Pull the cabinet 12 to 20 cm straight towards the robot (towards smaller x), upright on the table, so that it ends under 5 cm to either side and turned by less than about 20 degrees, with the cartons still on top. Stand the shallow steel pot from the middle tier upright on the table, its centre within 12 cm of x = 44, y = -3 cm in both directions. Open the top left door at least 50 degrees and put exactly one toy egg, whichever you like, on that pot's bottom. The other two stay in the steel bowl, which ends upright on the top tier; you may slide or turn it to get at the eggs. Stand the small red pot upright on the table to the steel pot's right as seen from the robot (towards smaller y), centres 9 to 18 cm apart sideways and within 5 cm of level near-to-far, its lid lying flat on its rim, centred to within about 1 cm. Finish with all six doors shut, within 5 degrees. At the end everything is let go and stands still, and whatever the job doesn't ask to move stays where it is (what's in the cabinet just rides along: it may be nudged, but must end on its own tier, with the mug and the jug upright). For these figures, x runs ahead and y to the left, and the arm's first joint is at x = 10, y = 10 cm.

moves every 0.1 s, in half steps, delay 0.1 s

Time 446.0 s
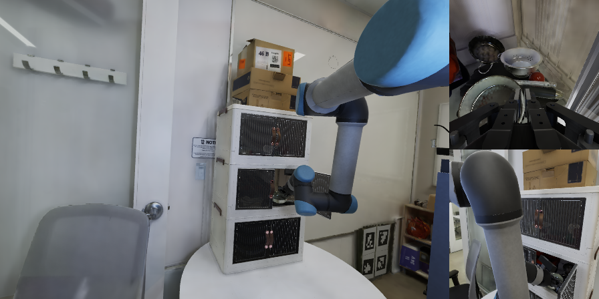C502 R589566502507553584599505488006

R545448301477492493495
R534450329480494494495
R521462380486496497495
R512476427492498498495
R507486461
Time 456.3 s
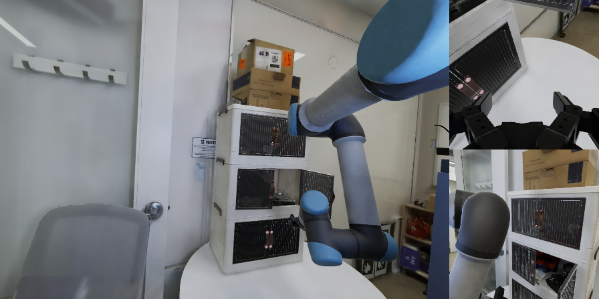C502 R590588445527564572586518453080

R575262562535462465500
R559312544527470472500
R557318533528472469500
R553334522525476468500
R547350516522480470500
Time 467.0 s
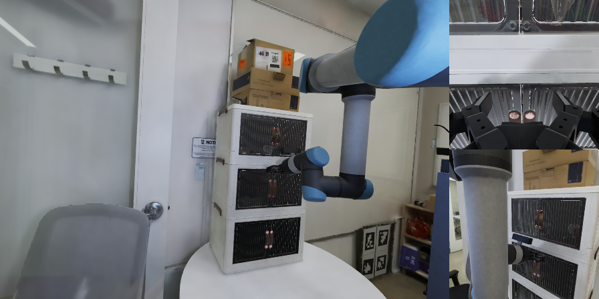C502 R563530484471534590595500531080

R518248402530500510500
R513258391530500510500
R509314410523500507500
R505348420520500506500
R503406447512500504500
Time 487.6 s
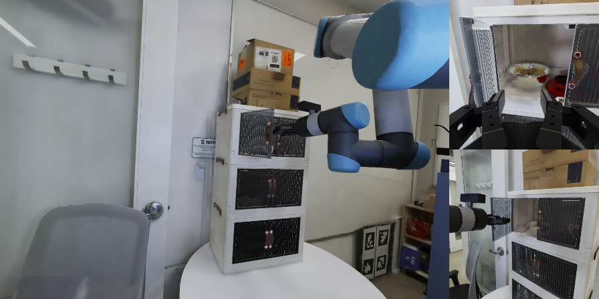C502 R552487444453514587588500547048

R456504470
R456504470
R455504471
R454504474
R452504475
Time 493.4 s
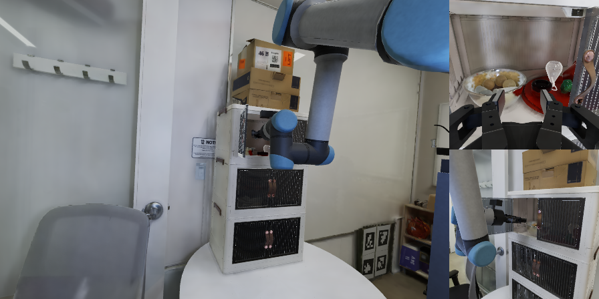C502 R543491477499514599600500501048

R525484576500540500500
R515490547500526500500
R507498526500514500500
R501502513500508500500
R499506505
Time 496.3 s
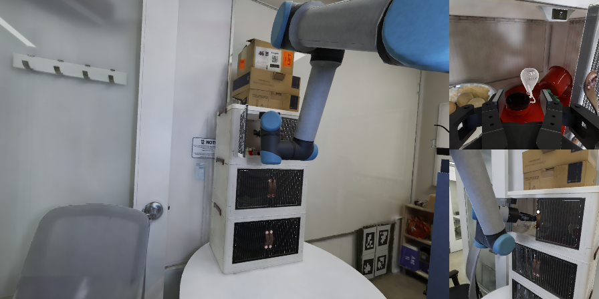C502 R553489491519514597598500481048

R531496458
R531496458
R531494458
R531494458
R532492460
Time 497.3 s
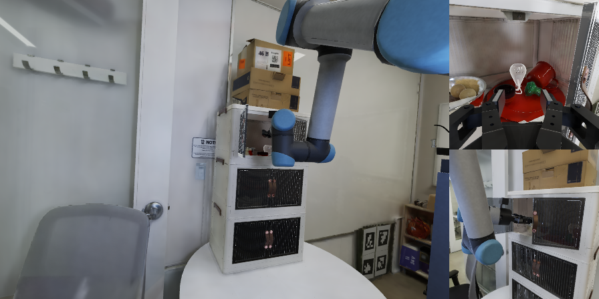C502 R561489478519514597598500481048

R535490465
R536490467
R538490465
R539490467
R540492469
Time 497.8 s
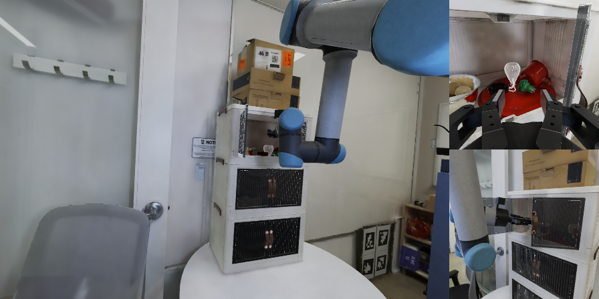C502 R566489473519515597598500481048

R541492471
R541492471
R542490472
R544490473
R545490475
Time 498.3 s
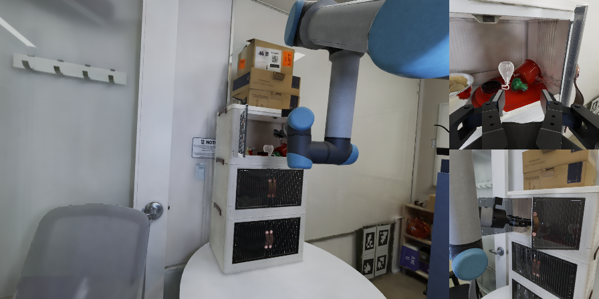C502 R572489469519515597598500481048

R545490475
R545492477
R546492479
R547492481501502502500
R547492481
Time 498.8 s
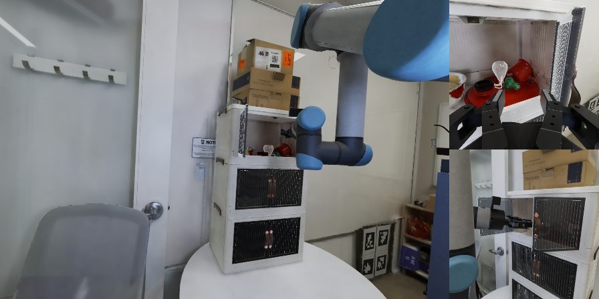C502 R578489465519514597598500481048

R548492483
R549492484
R550492486
R549492489
R549492489
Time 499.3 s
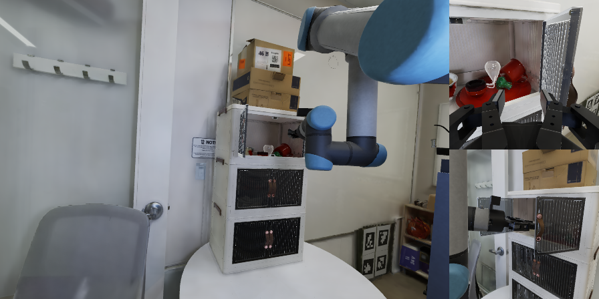C502 R585489462520515597598501480048

R550492490
R550494493
R551494495
R552494497
R551496499
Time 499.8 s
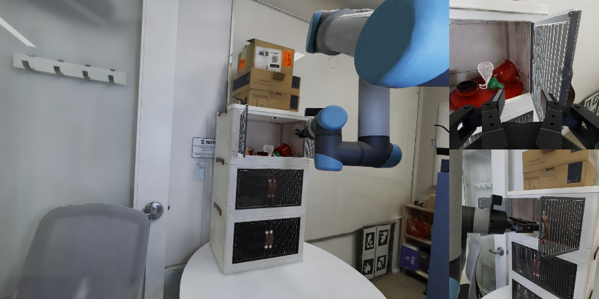C502 R592488461520515597598501480048

R549496500
R539496499
R536496501
R534498503
R532498502
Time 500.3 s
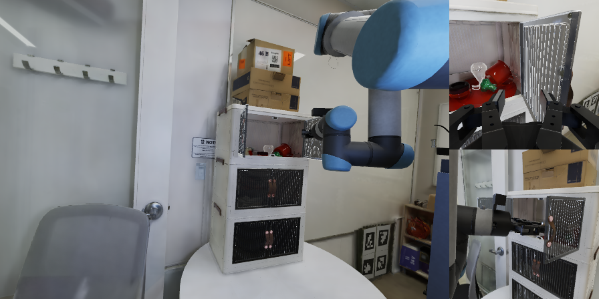C502 R599488461520514597598501480048

R533498504
R530498503
R530498503
R525498503
R524498504
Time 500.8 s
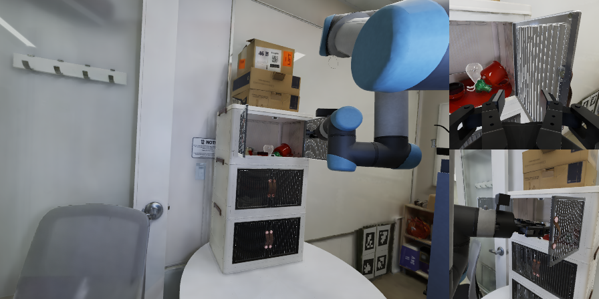C502 R603488462520514597598501480048

R521498504
R521498504
R519498505
R519498505
R516498504
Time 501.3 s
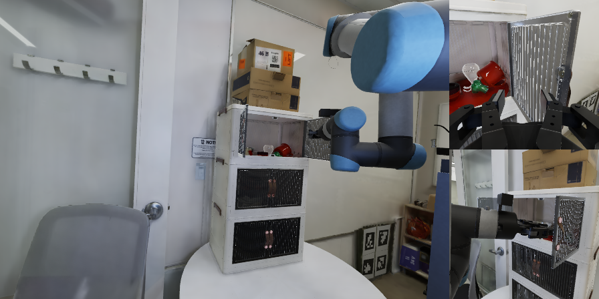C502 R606488462520514597598501480048

R514496503
R514496503
R511496503
R511496503
R511496503
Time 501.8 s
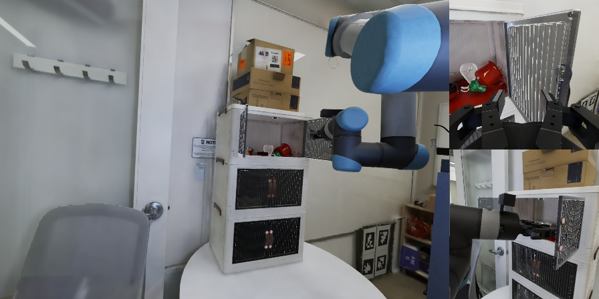C502 R608488463520515597598501480048

R512496504
R512496504
R512496504
R511496503
R511496503
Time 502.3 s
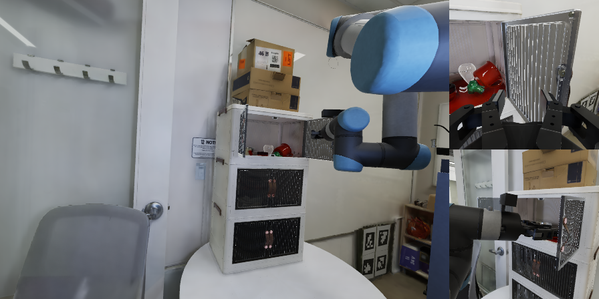C502 R609488463520515597598501480048

R511496503
R511496503
R509496504
R508496502
R505496501
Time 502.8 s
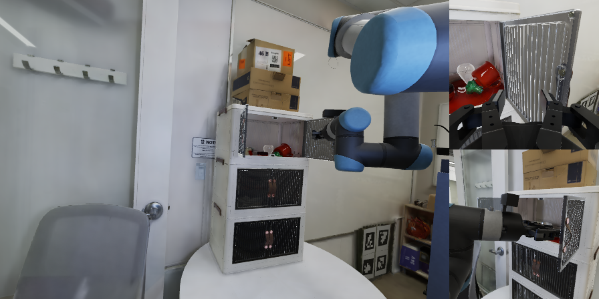C502 R610488464520515597598501480048

R505496501
R504496502
R503496501
R503496501
R501496502
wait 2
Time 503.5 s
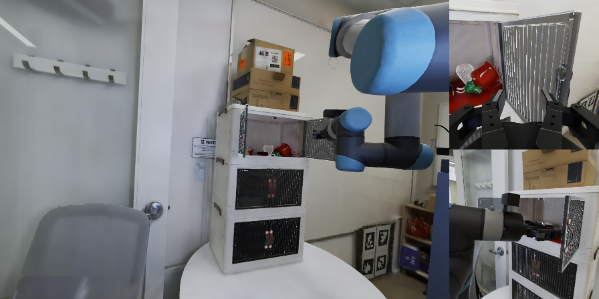C502 R611488464520514597598501480048

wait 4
R467498499499494498500
R385494495497478499500
R280490481497458499500
R295490482497460499500
R235488460496448500500
R298490464496460500500
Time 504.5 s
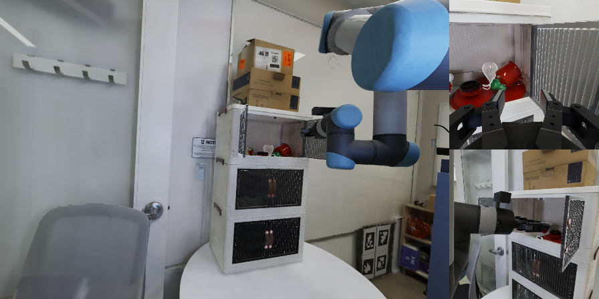C502 R592487463508515599600500492048

R273490446496454500500
R302492445496458500500
R350494453497468499500
R400496467497478499500
R445498479497488499500
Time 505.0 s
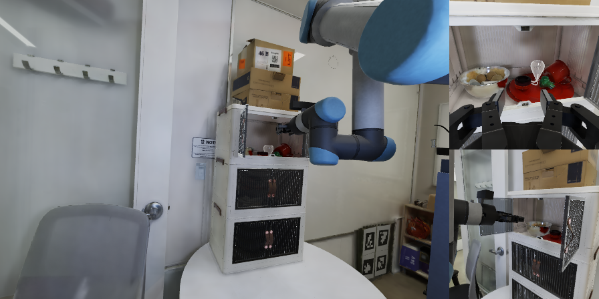C502 R562485457486517598599500514048

R472500489
R486500492
R492502495
R496502498
hold
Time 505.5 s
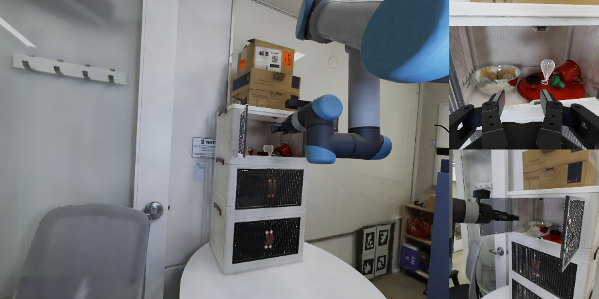C502 R557485455483518597598500517048

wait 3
R499504510
R494516536499500498500
R484530578498500497500
R470548624494500494500
R454558666492500491500
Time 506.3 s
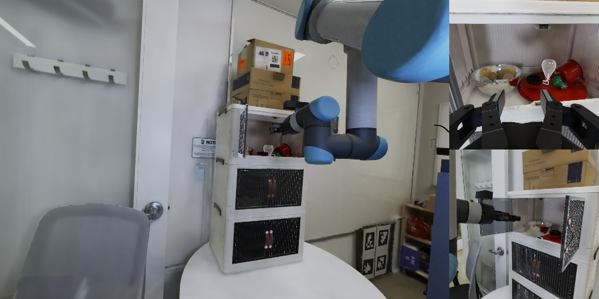C502 R556486459482518597598500518048

R436562698489500490500
R419558718488500488500
R405550721487500487500
R397538712489500486500
R398524691489500486500
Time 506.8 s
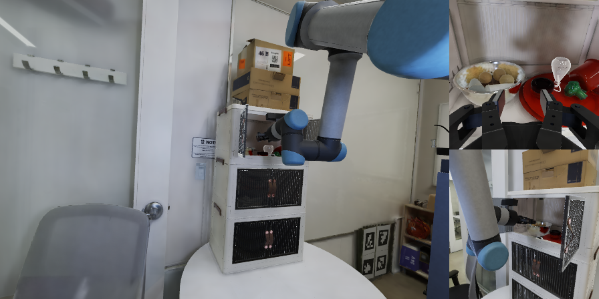C502 R546494488483524596598495518048

R409514658490500487500
R428508616492500491500
R451506574496500493500
R472506543
R486508523
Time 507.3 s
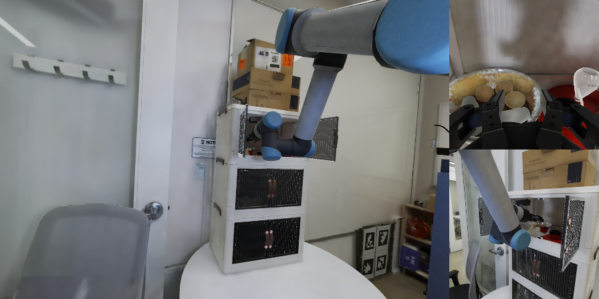C502 R534496510484529595598491519048

R495508510
R498508504
R501508502
R500506500
R502504499
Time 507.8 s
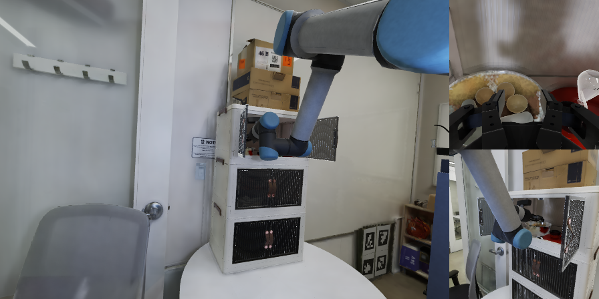C502 R532496512485529594598490519048

hold
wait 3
R498502508498500497500
R494506518499500494500
R491510527497500490500
R488512533495500489500
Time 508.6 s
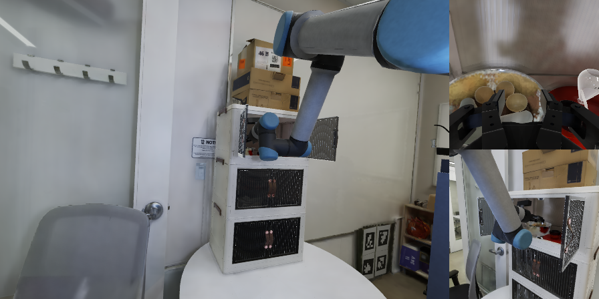C502 R532497512485530594598489519048

R487514536496500486500
R486516539495500484500
R486516539495500484500
R484516540495500484500
R486518539493500485500
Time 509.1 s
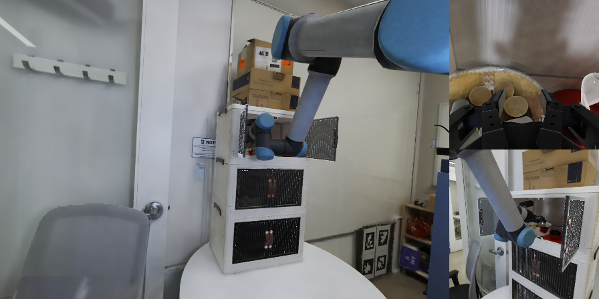C502 R531499518488533594597482519048

R486518539492500486500
R489524535487500489500
R491530531482500490500
R492534526477500493500
R494538520475500494500
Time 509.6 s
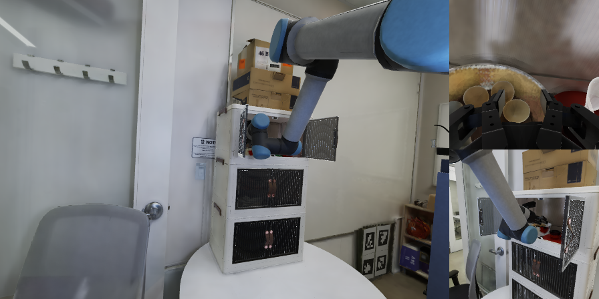C502 R529503523490539592595477520048

R495538515474500495500
R496536512472500496500
R496528509475500497500
R496520509477500497500
R497512507483500499500
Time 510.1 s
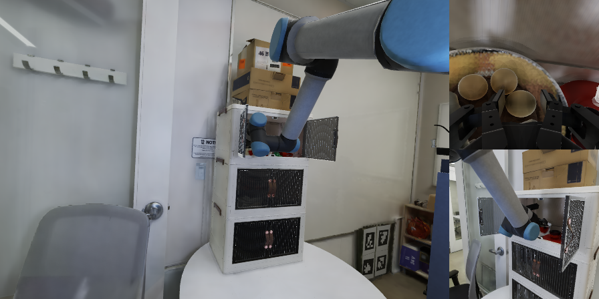C502 R529509525491551585595477523048

R499510505486500499500
R499508503491500501500
R499506503493500500500
R501504502496500500460
R501502502497500499460
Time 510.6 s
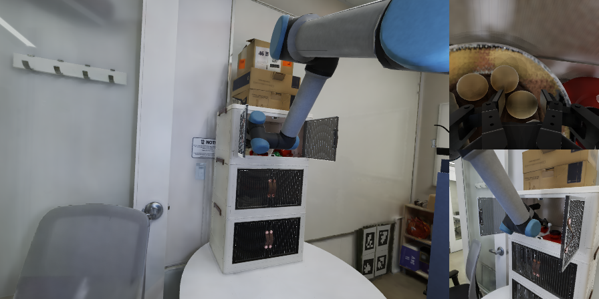C502 R528511526492557582594478525048

R500502500498500501460
hold
R502498499498500501461
R502498499498500501462
R502498499498500501462
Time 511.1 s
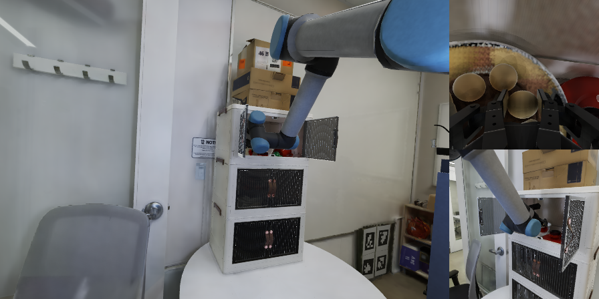C502 R528511526492557582594478525039

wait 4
R501486502507500500490
R501476502515500502490
R502466499523500503490
R502460496528500504490
R502460492530500503490
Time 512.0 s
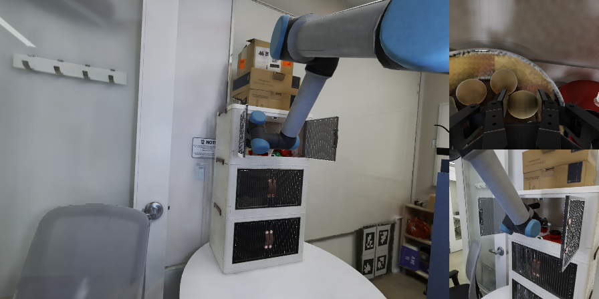C502 R528508526491553584595478524039

R503458489533500504490
R503460486531500505490
R504460484529500508490
R506464480524500513490
R509466476520500518490
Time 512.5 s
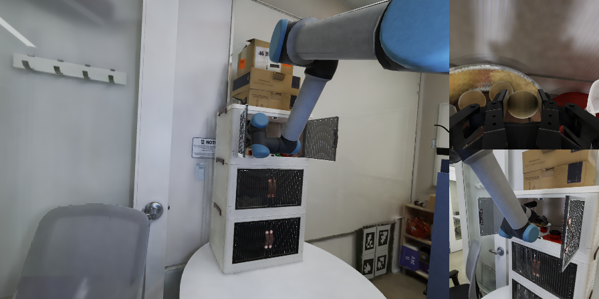C502 R529502524490538592595477520039

R512470474516498523490
R514472473513498525490
R516470472512498528490
R516468472512498528490
R514470480511498522490
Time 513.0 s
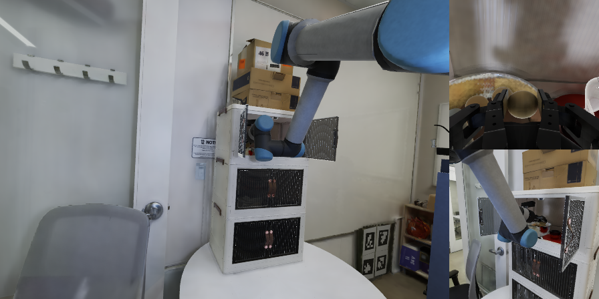C502 R530498520486529595597486519039

R511476487507500515490
R508480493505500509490
R503484498
R503486501
R501486502
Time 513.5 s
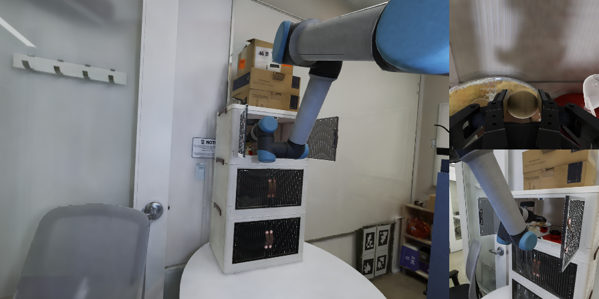C502 R531496518483525595598493519039

R502488503
R501490502
R501494502
hold
hold
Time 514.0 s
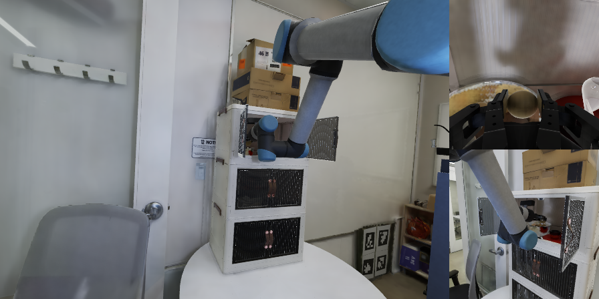C502 R532495518483524596598493519039

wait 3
R509502492500502500490
R537498468501508502490
R575492431504518502490
R616482387508530505490
R653470344513540506490
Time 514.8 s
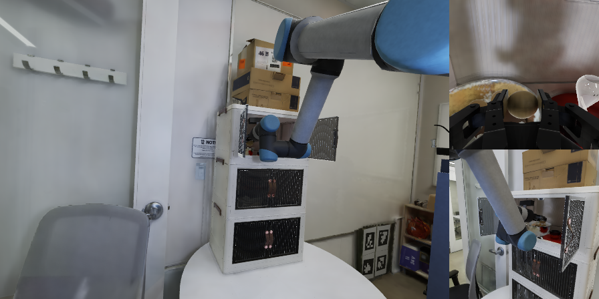C502 R535494515486524596598493516039

R675456307514546508490
R640462342513538506490
R641452328514538508490
R633448326514536508490
R625444328513536506490
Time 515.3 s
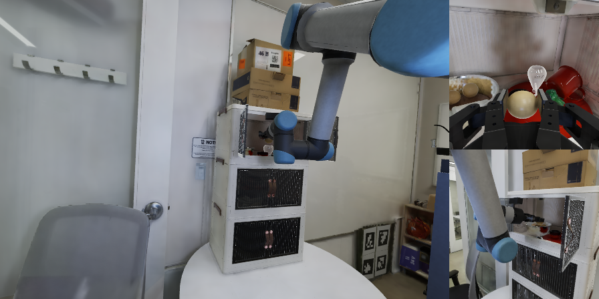C502 R557489491505517598600496496039

R603452353510530505490
R570464396508520505490
R543478436504512502490
R521488466503506501490
R511494484
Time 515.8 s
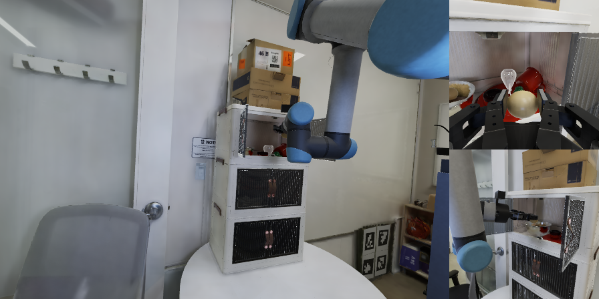C502 R571483471518513598598499482039

R505496492
R504498495
hold
hold
hold
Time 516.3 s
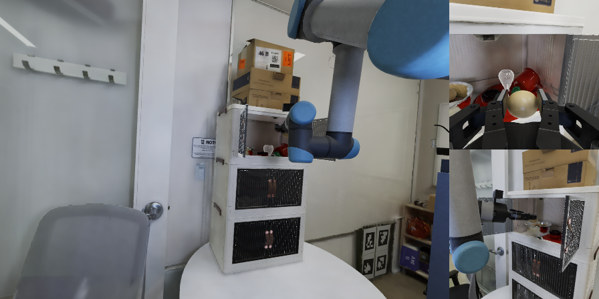C502 R572483470519512597598500481039

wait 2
R498512504498500504490
R492546510494502509490
R482602516484506517490
R471670518473510526490
R459742513463514532490
R463710508468512529490
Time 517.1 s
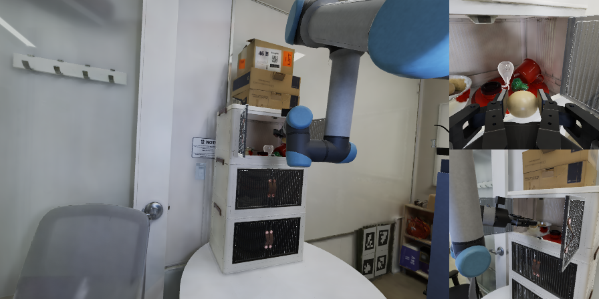C502 R571492471520518596598504479039

R456758494462516530490
R452806471457522533490
R461754470464520526490
R458804443460526527490
R470728450469520519490
